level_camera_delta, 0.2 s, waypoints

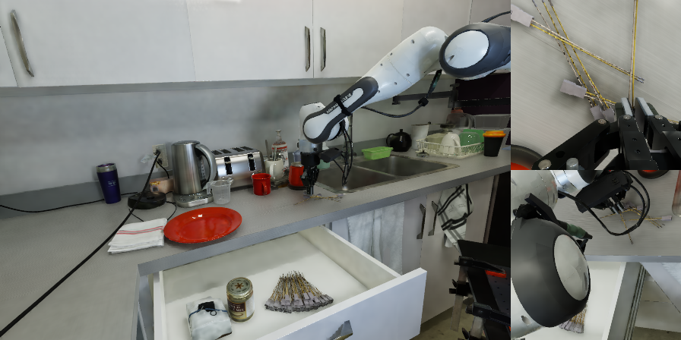R 198 341 939, -1 100 1, -61 0 -79, 11. Camera 383, -2 24 97, 100 7 0

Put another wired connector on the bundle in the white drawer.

R504465496498500498490
